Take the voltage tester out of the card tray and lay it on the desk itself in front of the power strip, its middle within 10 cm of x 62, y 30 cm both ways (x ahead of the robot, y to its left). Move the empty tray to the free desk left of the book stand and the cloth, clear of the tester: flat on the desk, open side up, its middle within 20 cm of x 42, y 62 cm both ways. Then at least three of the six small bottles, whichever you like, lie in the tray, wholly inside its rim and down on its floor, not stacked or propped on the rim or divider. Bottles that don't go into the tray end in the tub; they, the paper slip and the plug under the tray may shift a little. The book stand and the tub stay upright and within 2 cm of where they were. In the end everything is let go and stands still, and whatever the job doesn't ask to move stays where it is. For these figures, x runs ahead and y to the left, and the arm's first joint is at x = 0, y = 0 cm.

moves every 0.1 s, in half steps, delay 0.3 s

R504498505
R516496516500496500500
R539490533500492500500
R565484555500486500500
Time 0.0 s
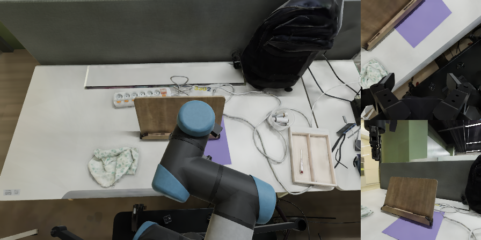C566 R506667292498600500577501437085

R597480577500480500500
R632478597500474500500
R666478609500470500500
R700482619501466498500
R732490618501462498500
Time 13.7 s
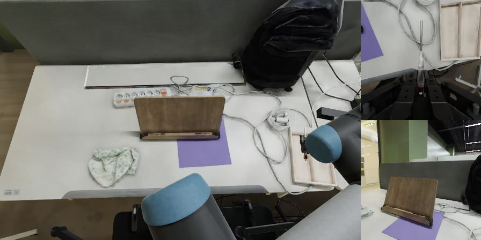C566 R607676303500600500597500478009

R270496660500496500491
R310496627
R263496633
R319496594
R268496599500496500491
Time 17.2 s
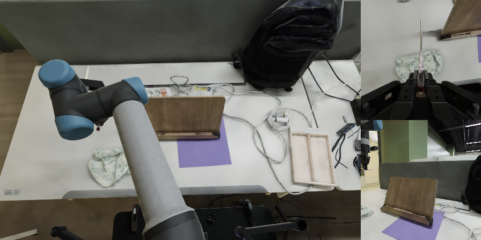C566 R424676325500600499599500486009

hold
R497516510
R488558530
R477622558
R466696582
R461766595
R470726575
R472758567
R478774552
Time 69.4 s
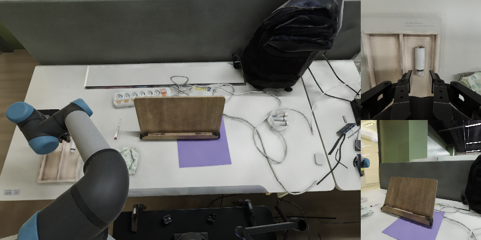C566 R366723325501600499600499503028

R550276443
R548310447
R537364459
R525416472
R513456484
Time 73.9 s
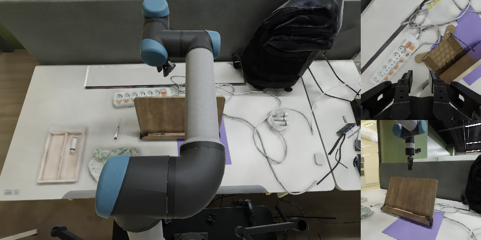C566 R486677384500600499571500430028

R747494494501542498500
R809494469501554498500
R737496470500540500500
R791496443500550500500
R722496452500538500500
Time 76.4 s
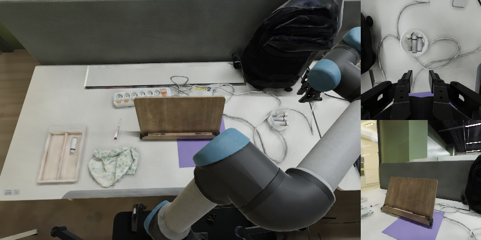C566 R620677353500600500495500400028

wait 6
R509566517501500507500
R521712539500500521500
R521708539500500521500
R518828546500502532500
R511766534501502526500
R504704521500502521500
R498696512501502519500
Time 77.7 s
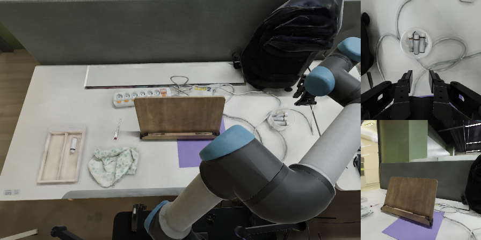C566 R621691356495600500495500400028

R496638507499502513500
R496602503500500509500
R497566501499500506500
R498540499
R498526499
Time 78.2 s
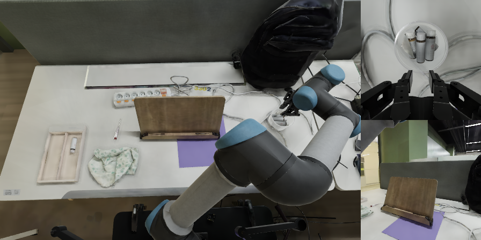C566 R622722360485599501495500400028

R500518500
R500514500
R500508500
hold
hold
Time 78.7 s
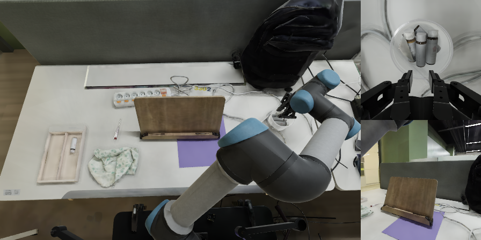C566 R622728360483599501495500400028

R502496501
R502494501
R502494501
R502496501
R500496500
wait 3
R498508499500500500472
R497518501500500500472
R496530500500500500472
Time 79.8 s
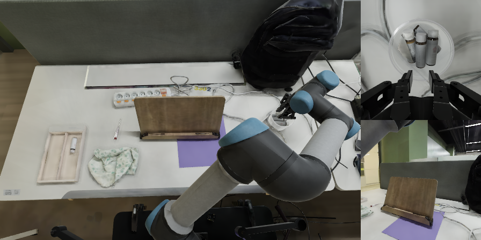C566 R622729360482598500495500400028

R493542501
R489550499500500500486
R488554500
R488552500
R488548500
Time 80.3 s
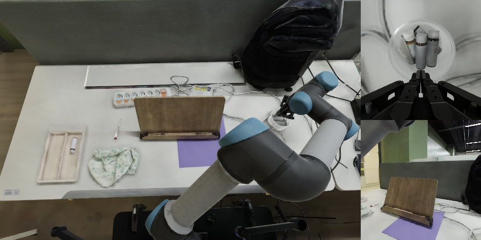C566 R622732360483599501495500400001

R491542500
R491538500
R493534501
R493532501
R493530501
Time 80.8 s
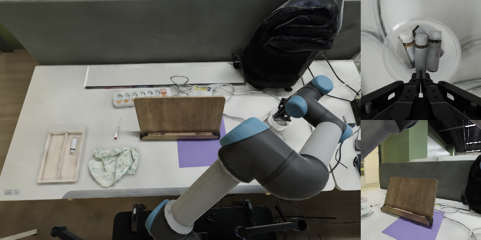C566 R622737360483599501494500400001

R493530501
R491524500
R491520500
R491516500
R491516500
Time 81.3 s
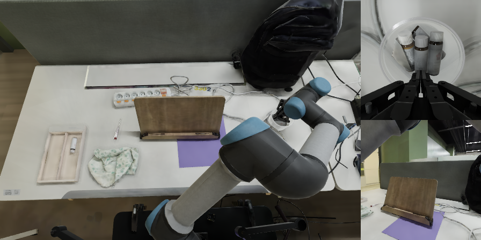C566 R622740360483599501494500400001

R491502500
R493490501
R494476499
R496464500
R499452502
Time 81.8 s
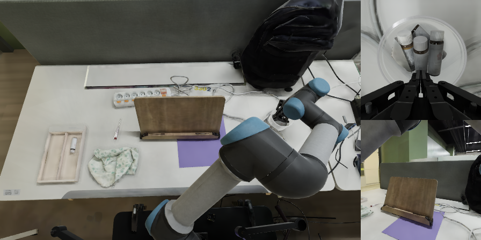C566 R621741360483599501495500400001

R501444503
R503446504
R503456504
R503466504
R503474504
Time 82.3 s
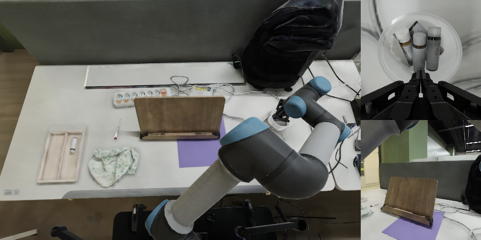C566 R620737360482598500495499400001

R503480504
R503484504
R503488504
R501494503
hold
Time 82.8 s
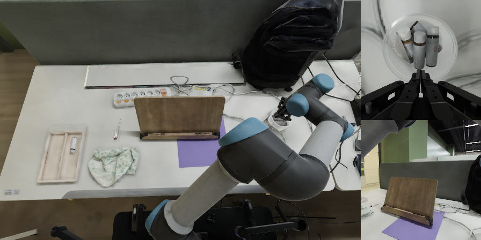C566 R620734360482598500495499400001

hold
R500504500
R500504500
R500504500
R500504500
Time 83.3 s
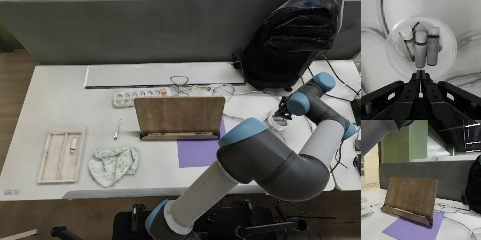C566 R621732360483599501495500400001

R500504500
R500504500
R500504500
R500504500
R513504498501502498519
R524504495503502495519
R535504494503502490519
R542504491504500489519
R540504490504500489505
R539506487502500488500
R536508488502500488500
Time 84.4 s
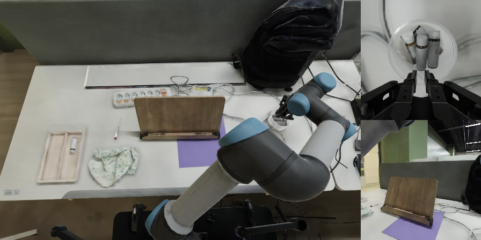C566 R623732360486599502494502400020

R535508487502500488500
R532508488501500489500
R529508489503500490500
R525508489502500492500
R522508489502502492500
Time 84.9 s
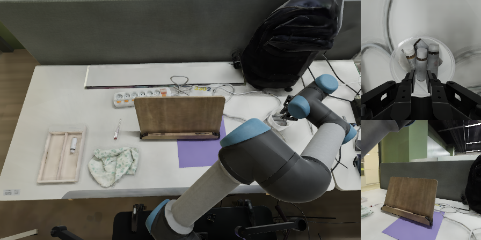C566 R628733360492600504495504400020

R519510490502502492500
R518510492503502490500
R518510492503500490500
R516508493502500492500
R516508493502500492500
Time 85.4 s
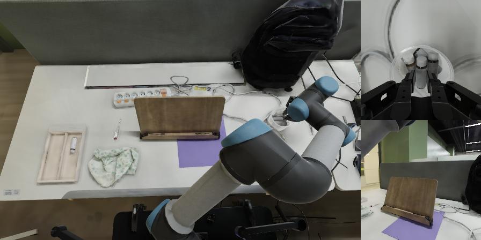C566 R632734359497600506495506400020

R514506492502500492500
R512506491501500494500
R509506491501500494500
R508506493501502494500
R508506493501502494500
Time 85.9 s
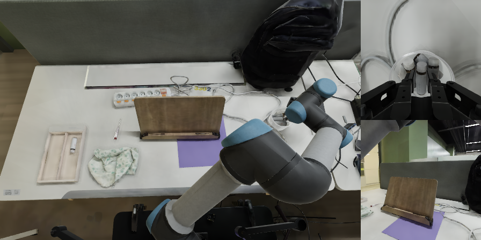C566 R634735359501600508495508400020

R508504493501502494500
R506504494501500494500
R506506494501500494500
R506506494501500494500
R505506496501500494500
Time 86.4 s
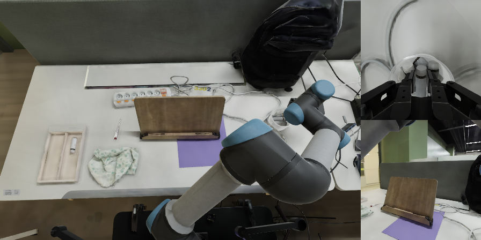C566 R635736359504600509495509401020

R505504496501500494500
R503504495501500494500
R502504497
R500502496
hold
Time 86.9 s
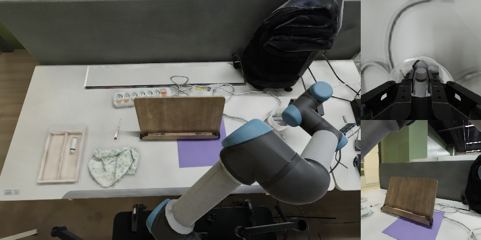C566 R636737359507599509495510401020

hold
hold
hold
hold
hold
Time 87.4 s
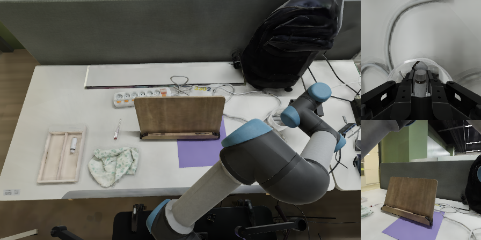C566 R636738359509599510495510401020

hold
hold
hold
hold
hold
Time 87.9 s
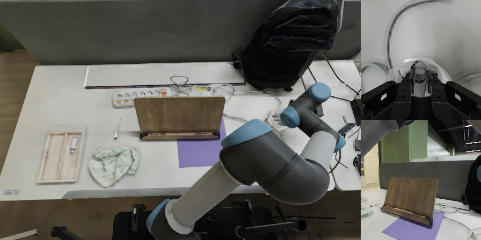C566 R636737358509599510495510401020

hold
R501504503
R501504503
R503506504
R503508504
R503510504
R501514503
R501516503
R501516503
R501516503
R501516503
R502516501
R502514501
R502512501
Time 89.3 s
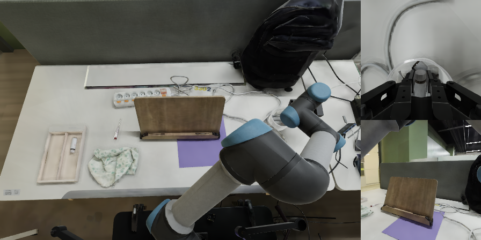C566 R636738359509599510496510401020

R502510501
R502508501
R500506500
R500506500
R500504500
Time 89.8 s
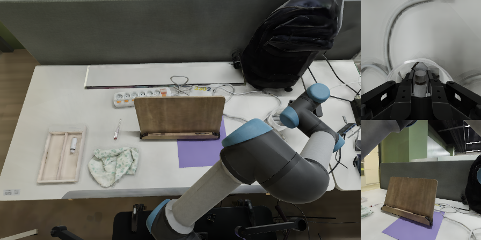C566 R636739359509599510496510401020

hold
hold
hold
hold
hold
R500500500499502493500
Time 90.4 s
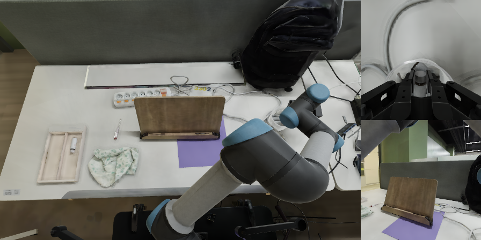C566 R637740359509599510495510401020

R498500499499502486500
R498500499499502481500
R497500498498502478500
R497498498500502484500
R497498498500500488500
R497498498499500493500
R497498498
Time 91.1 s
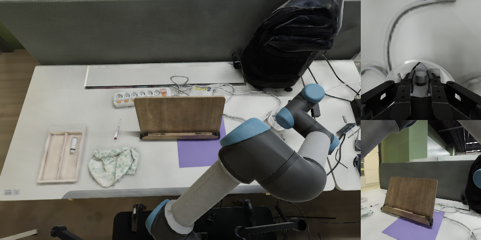C566 R637740359516598509495510401020

R497498498
R495498497
R495498497
R495498497
R495498497
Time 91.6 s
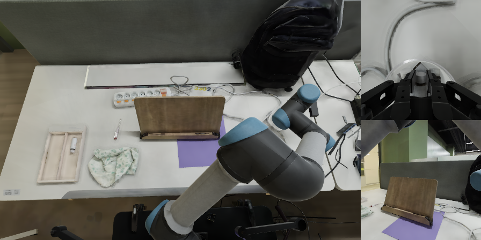C566 R637740359520598509495510401020

R495498497
R495498497
R495498497
R495498497
R495498497499500502480
R497498498499500502480
R495498497499500502480
R497498498
R497498498500500500484
R497496498500500500484
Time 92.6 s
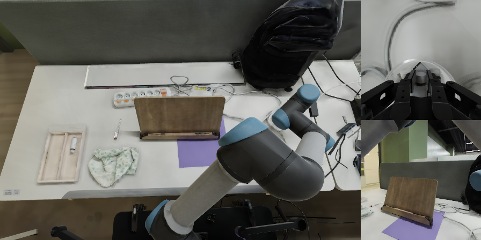C566 R637740359520598509495510401016

R497496498500500500484
R497496498
R497496498
hold
hold
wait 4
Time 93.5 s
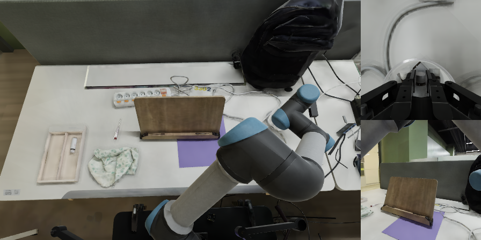C566 R636740359520598509495510401016

hold
hold
hold
hold
R506478501
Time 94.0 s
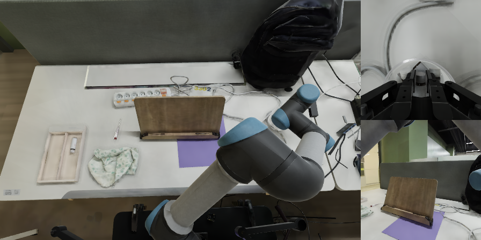C566 R636740359520598509495510401016

R512438500
R513416498
R513426498
R510446499
R508468498
R505482498
R505490498
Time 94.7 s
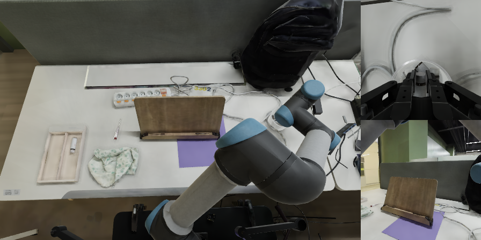C566 R637732359520598509495510401016

R505494498
R504498497
hold
hold
hold
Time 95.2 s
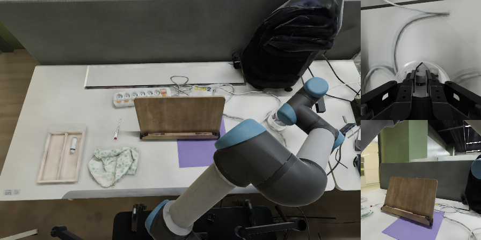C566 R637729359520598509495510401016

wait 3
R498504499
R498504499
R498504499
R497488501
R498448499498500503490
R497390498497500505490
R491322492496500507490
R481266485495500509490
R481300485496500507490
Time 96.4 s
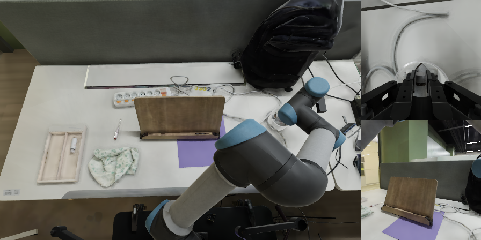C566 R637727358519598509495510401016

R471280474495502509490
R460278466495502509490
R453282460496502507490
R457316462496502507490
R468368471
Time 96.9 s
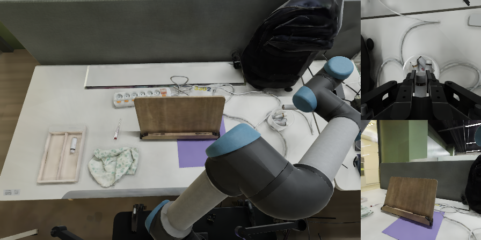C566 R634697356515599506495507400016

R481418480
R491454491
R497474496
R499484497
R501490498
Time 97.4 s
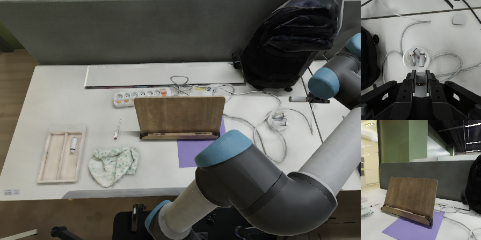C566 R629676352511599504494505400016

R502494501
hold
hold
hold
R500504500
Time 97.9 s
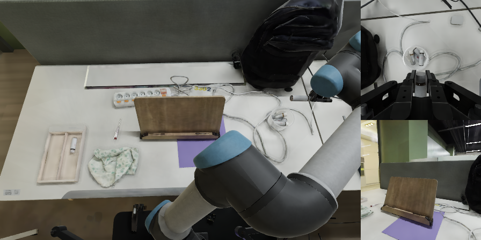C566 R629673351511599504494505400016

R500506500
R500506500
R500506500
R498506499
R498506499
R498504499
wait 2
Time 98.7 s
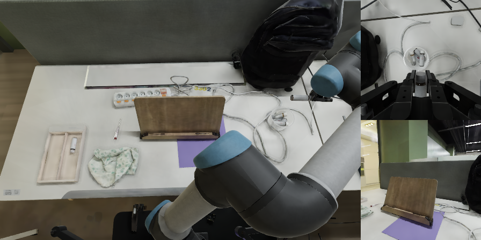C566 R629673352512599504494505400016

R492502507500498500490
R466502529500492500490
R424502563500484500490
R369502603500474500490
R307504640499462502490
R332504619499468502490
R283504638499460502490
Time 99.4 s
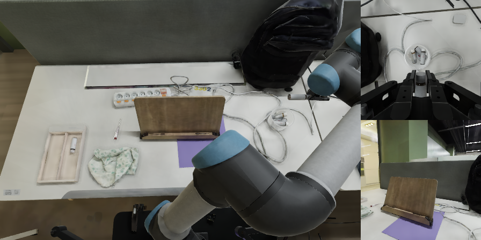C566 R625674354512599505496505400016

R230504651499452502490
R273502623499460502490
R208502632499452502490
R276502597499464502490
R204502603497452501490
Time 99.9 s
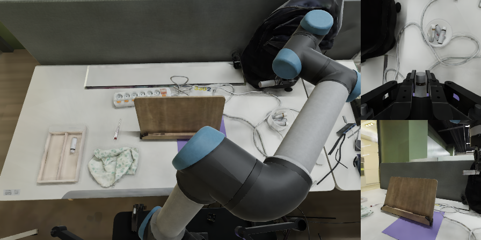C566 R596674374510599506516504401016

R267502576497462501490
R184502578497450501490
R251502556497462501490
R166504549497450501490
R239502533499460502490
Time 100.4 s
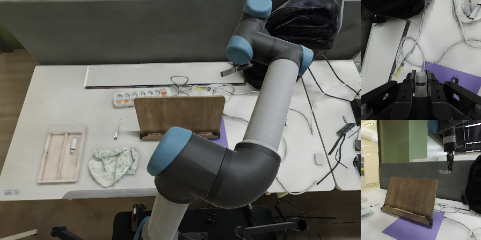C566 R553675391507600507539504408016

R154504517497448501490
R230502507500458500490
R298502501500470500490
R225502479500458500490
R285502478500468500490
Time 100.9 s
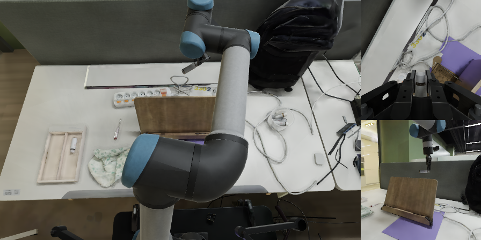C566 R508676397505600507560503420016

R181502448497452501490
R244502453497460501490
R164504413497448501490
R239502425497460501490
R307502440498470499490
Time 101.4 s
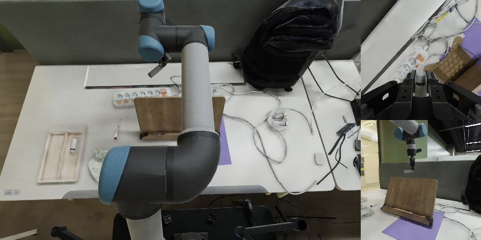C566 R471676393503600507575502433016

R250502402498460499490
R307502419498468499490
R229504366498454499490
R285502389498464499490
R233504339498454499490
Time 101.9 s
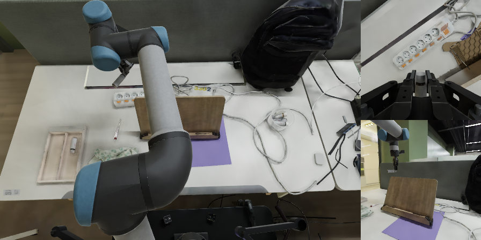C566 R437677383502600507585502448016

R296502372498464499490
R260504327498456499490
R319502364498466499490
R293504325498460499490
R345502363498470499490
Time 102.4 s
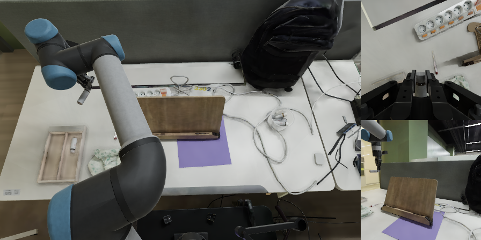C566 R402678364501600506594501467016

R326502332498464499490
R325502313498462499490
R361502347500470500490
R368502343500470500490
R388502360500474500490
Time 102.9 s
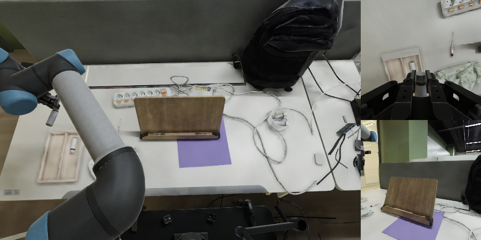C566 R375678341501600505599500485016

R410502386500478500490
R438500419500484500490
R461500451500490500490
R478498474
R487498486
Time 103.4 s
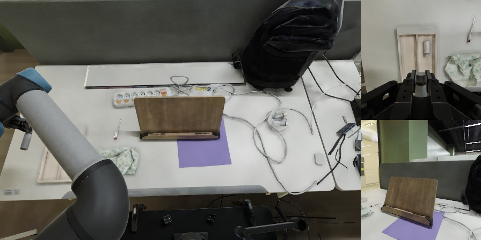C566 R355679317500600505600500501016

R492498493
R495500497
hold
hold
hold
